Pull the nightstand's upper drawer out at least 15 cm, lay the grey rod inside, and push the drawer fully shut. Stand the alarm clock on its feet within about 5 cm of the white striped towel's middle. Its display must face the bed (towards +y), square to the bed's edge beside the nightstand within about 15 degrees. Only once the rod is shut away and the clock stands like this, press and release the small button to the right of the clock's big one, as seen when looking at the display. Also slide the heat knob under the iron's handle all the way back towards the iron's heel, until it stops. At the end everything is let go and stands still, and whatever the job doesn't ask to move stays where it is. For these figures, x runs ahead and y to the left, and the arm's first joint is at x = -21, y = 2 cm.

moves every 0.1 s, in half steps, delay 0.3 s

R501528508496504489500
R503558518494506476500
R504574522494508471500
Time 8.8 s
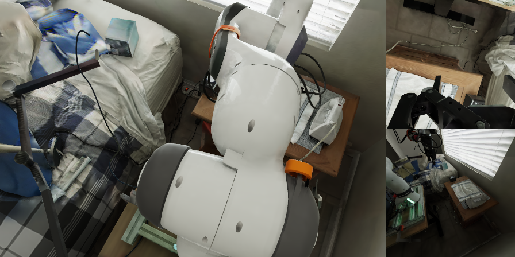C564 R542694368485598490403487521087e510595267

R507590525492508464500
R512596526490510462500
R516588524492510464500
R516590527492510464500
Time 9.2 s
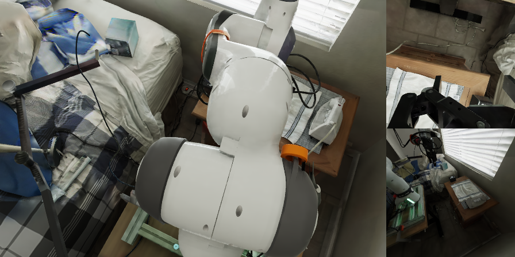C564 R541701370493599488403496523087e510594271

R518590529493510462500
R515584529493510465500
R513590530493510465500
R513592530493510465500
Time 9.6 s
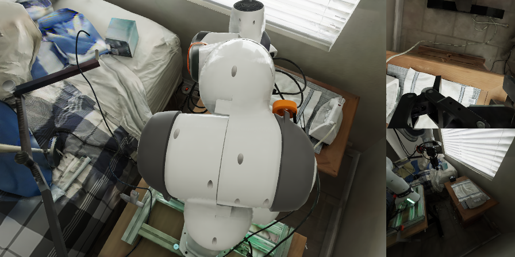C564 R541714374511598483405515527087e511591282

R512586532494510468500
R511590533494510468500
R509594535494512468500
R509590535495510469500
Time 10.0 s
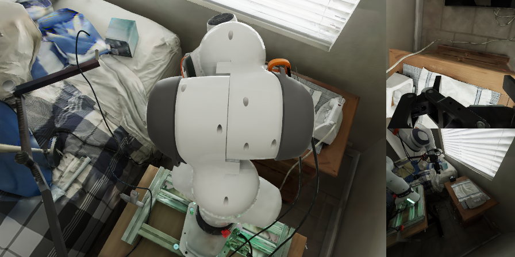C564 R543726375528593478411534530087e513591297

R510596528494510471500
R513596522492510469500
R513592519494510471500
R510596516500504476495
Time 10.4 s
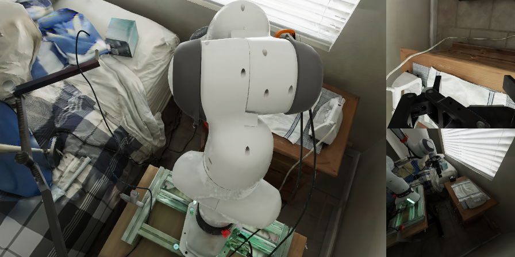C564 R544739378543587474419549532087e521593315

R512598513507496480495
R519600509512492484500
R516574506511492488500
R513576503512492492500
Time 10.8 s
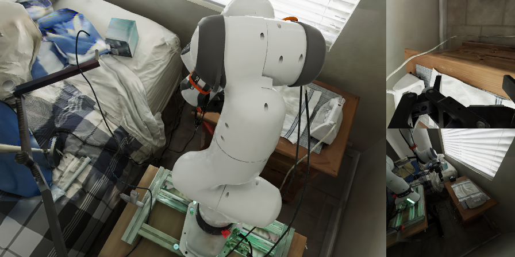C564 R545752379552581472427559533084e528601332

R513580503515490492500
R514590502517488493500
R511574499512490495500
R510578495512490495492
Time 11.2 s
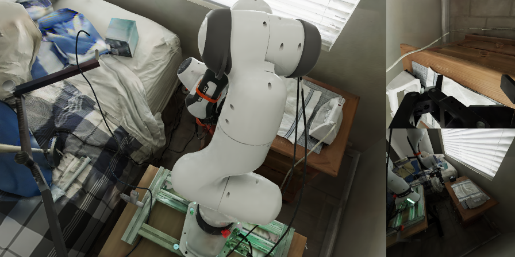C564 R547764378559578478429563533082e531608343

R512582495514490493492
R514592493517488493494
R509576492512492495500
R511580491511490496500
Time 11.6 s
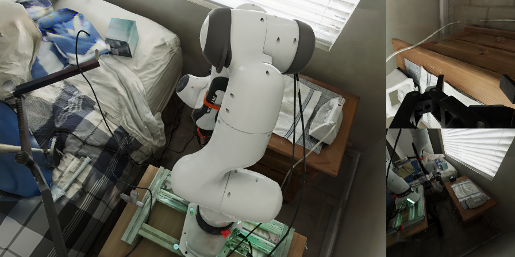C564 R549775377563576486430563533077e532615350

R512584492512490495500
R516592490517488493500
R514574493512490495500
R517578493512490492493
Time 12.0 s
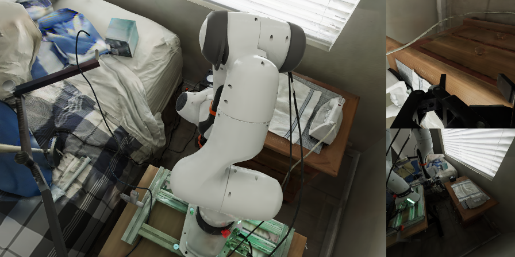C564 R550786374566575494430564533074e532624358

R521580497514488491493
R527590497516486488494
R522572496514488491500
R527578502514488491500
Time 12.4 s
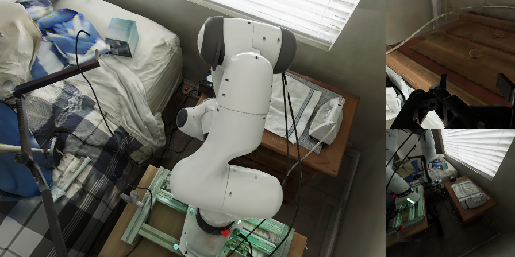C564 R552798371567574502430563533070e531634364

R533580511514488491500
R541586517516486490500
R535570515512490492500
R538572520512490492500
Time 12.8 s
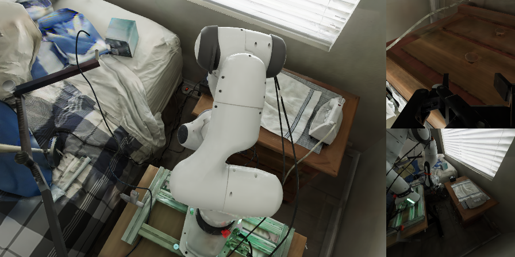C564 R555809370570571510430564533067e530646370

R543572527514488493500
R549578535515486492500
R540562527511490494500
R541562526511490494500
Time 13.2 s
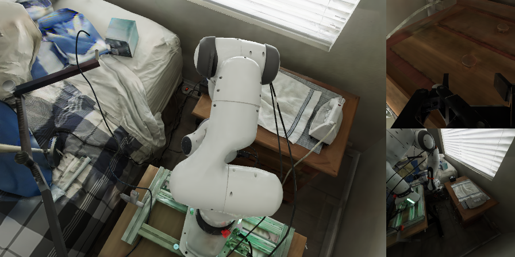C564 R559819371571568517431564533067e530658373

R539556526510492495500
R540552527510492495500
R538546523508492497500
R535538520507494498500
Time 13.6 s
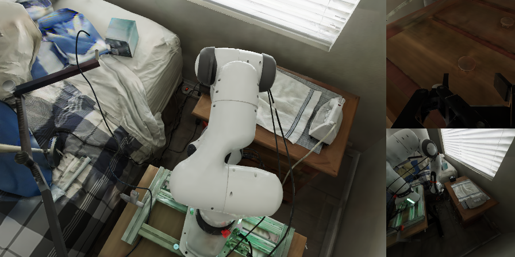C564 R565828375572565523431564533067e531669374

R531532516504496498500
R526524512
R522520511
R522518508
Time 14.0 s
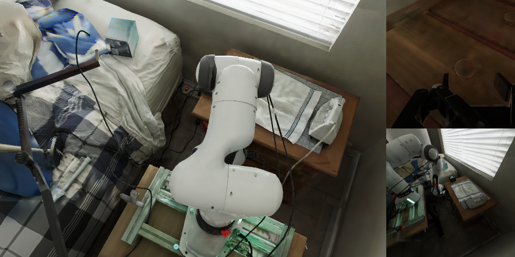C564 R570835377572564527431564533067e531676374

R522518508
R523518507
R520518504
R514514502
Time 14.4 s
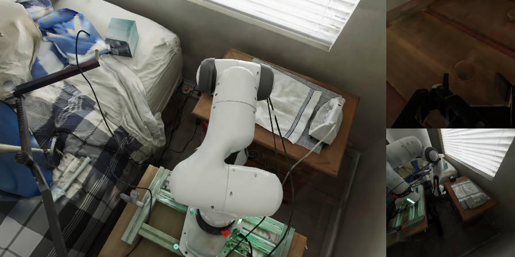C564 R573837379573563528431565534067e532679373

R510512501
R506508500
R506508500
R506506500
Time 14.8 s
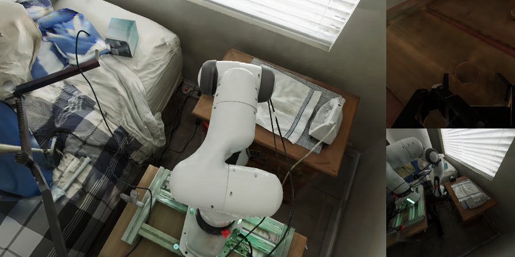C564 R575838380573562528432565534067e533680373

R506506500
R505506497
R505504497
hold
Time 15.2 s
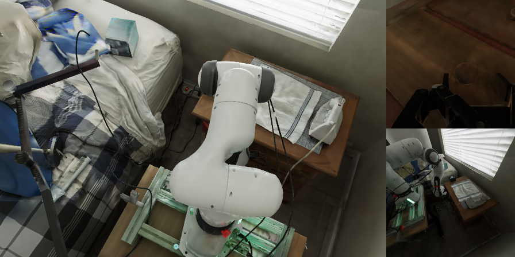C564 R575839380573562529432565534067e533681373

hold
hold
hold
hold
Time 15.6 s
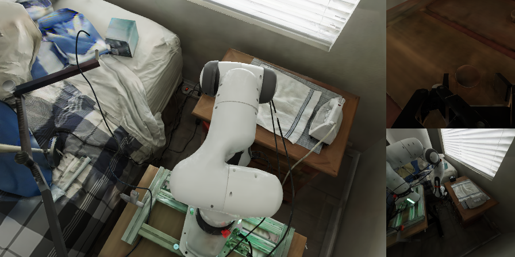C564 R576839380572563528431564534067e534681373

R504502498501498498491
R510508495501498498491
R510506495501500498460
R508504497501500498460
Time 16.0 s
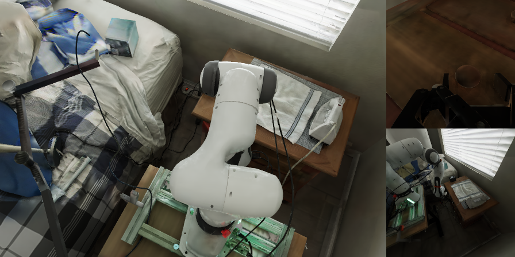C564 R576839380572563528431564533066e534681373

R506502500503500500460
R503500500503500500460
R495502503502500501463
R495502503503500500463
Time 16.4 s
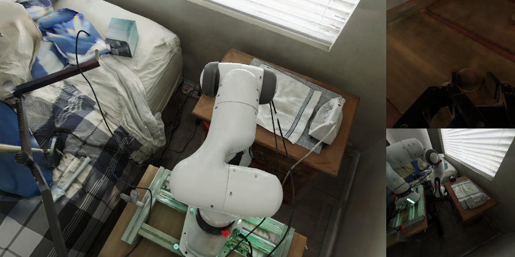C564 R577840379572563528431565532042e534682373

R495502503503500500463
R495502503
R495502503
R495502503
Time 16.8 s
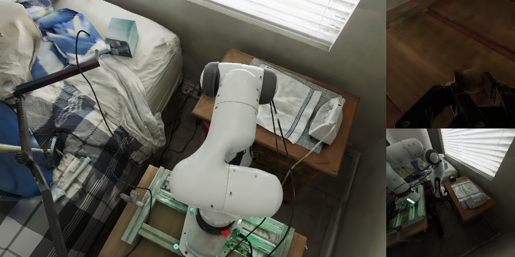C564 R577840378573563528431565532037e535682373

R495502503
R481502476497506503490
R468502448492510506490
R457502425488514508490
R445504399482520511490
R435504380478524513490
R432504374477524514490
R432504371477526514490
R432504371477526514490
R433504375477526514490
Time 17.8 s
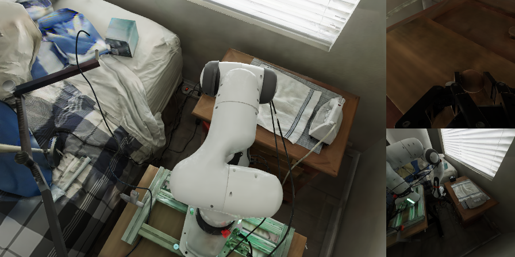C564 R573840370572565522431565532037e534681373

R433504375477526514490
R435504377477526514490
R437504381477526514490
R447504403481522513490
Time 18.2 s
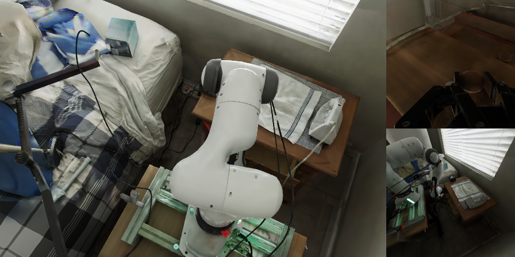C564 R567840357571570511431565532037e535680373

R452502413484520510490
R456502422485518508490
R460502428485518508490
R460502430488516508490
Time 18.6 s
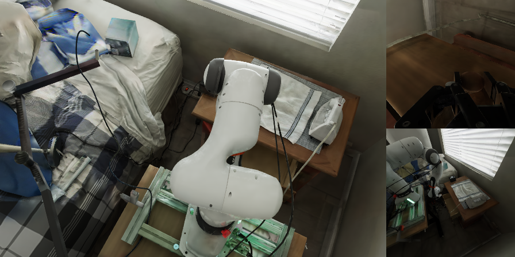C564 R561840345568573500431565532037e537680372

R463502436489516506490
R465502440489514506490
R466502441490514505490
R466502444490514505490
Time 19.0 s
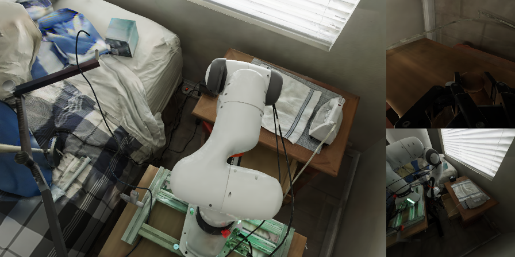C564 R558840340567574494431565532037e538680372

R468502445490514505490
R469502447490514505490
R473502452492512503490
R474502456492512503490
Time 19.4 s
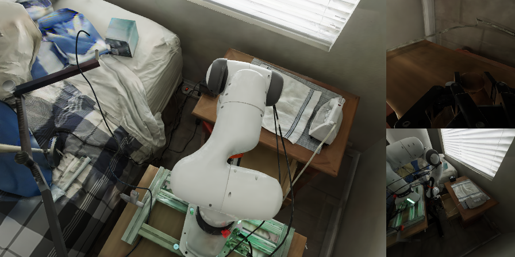C564 R557840337566575492430564532037e539680372

R476502461492512503490
R476502463493510502490
R478502465495510503490
R478502465495510503490
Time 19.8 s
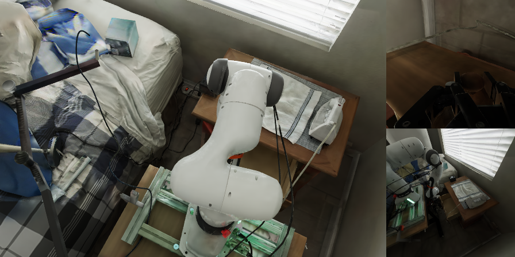C564 R556840335565575490430564532037e539680372

R478502465495510503490
R478502465495510503490
R478502465495510503523
R478502465495510503523
R478502465495510503523
R485500471494508500516
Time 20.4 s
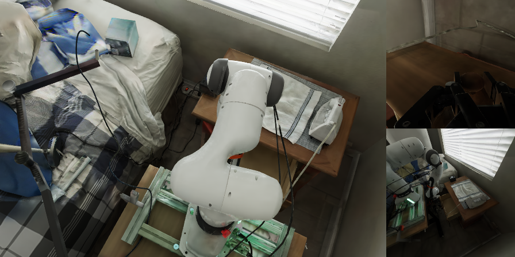C564 R556840335565575490430564532037e539680372

R496494483497506497508
R504492495
R507492504
R508492507
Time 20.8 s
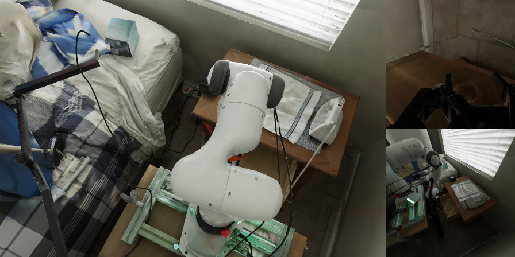C564 R553842330562577486430563533060e540682371

R506492508
R506492508
R506492508
R505494504
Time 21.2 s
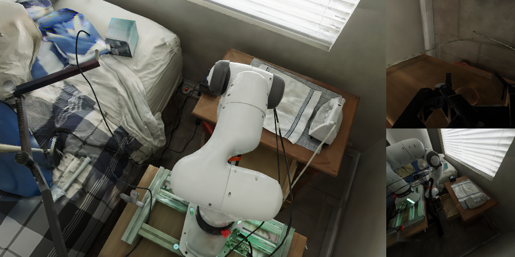C564 R552841329562576484431564533060e540682371

R494464510501494514500
R483432514503490530500
R468404525500490545500
R464384532496494553500
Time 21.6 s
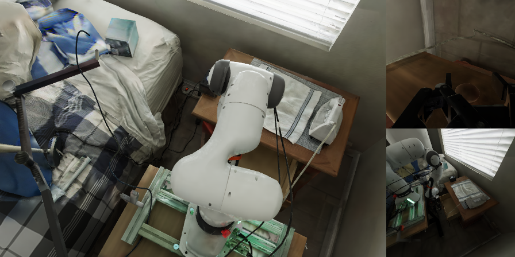C564 R553841331563576485431564533060e540680371

R459368538494498556500
R452360546490498557500
R429362547490498557500
R411366547491498556500
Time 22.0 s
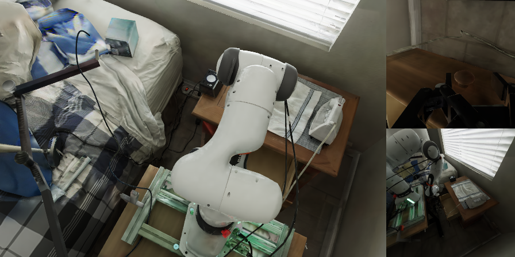C564 R548831334548586486419550530060e546666370

R405388536493502544500
R406412529495502536500
R407430522498504530500
R426452515499502523500
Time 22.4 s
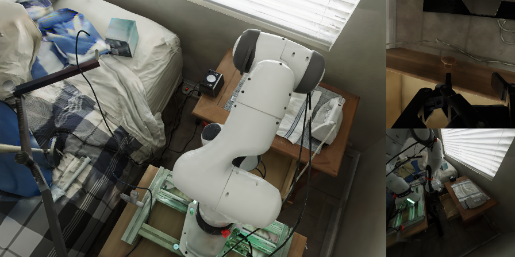C564 R538813342522596481408527528060e552645363

R424460514499502520500
R419462517499504520500
R409460522500504521500
R425466519501502517500
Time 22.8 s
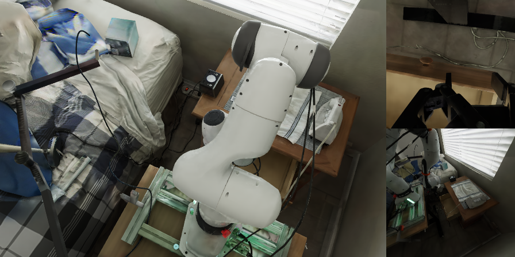C564 R526803346507598479406513530060e550635359

R425466519501502517500
R419466520500504518500
R409462522500504521500
R425468516501504517500
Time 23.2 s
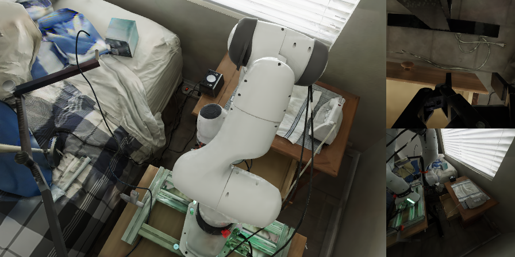C564 R514799349498598478405505532060e547632359

R422468517503504518500
R418468518501504520500
R408466520502506523500
R423470518501504520500
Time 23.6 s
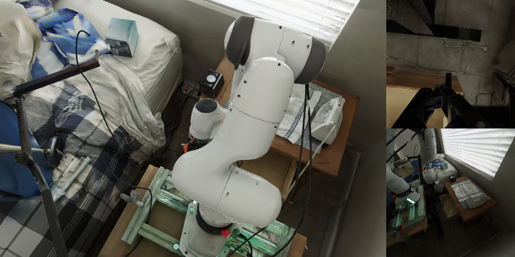C564 R503795351489597478406497534060e546631358

R423470515503506518500
R419470517501508517500
R408470518501510517500
R420476515502508515500
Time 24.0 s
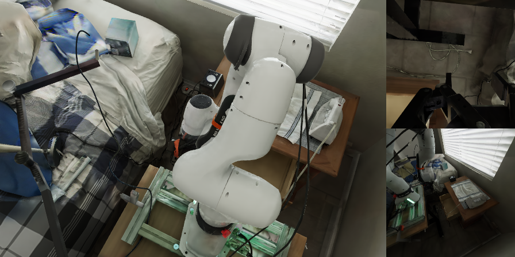C564 R491791354480596478407489536060e545630358

R417478515504508514495
R410480515502512513494
R398478517501514511495
R410484517501512508500
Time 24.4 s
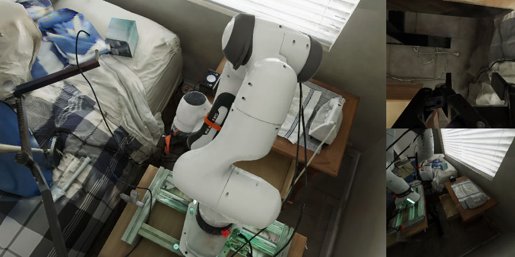C564 R481787356474594479409483538060e543629358

R406484519502512510500
R404486522504514511500
R394486521502514513500
R415490518502512510500
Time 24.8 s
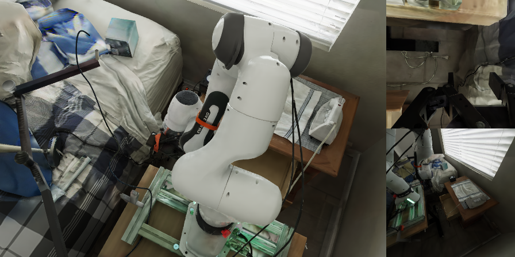C564 R469784356468593481411478541055e538629360

R413490514503512508494e400500508
R411490510502514510494
R403490505504514511495
R419490504503510508500e396498494
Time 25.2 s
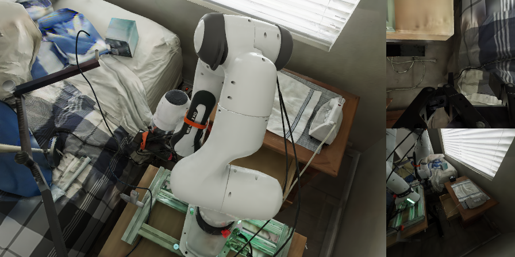C564 R456782358463591483414473544054e527629362

R419490498506508505500
R415490497505508504500
R405486494506508502500e395490472
R417488494503508503500
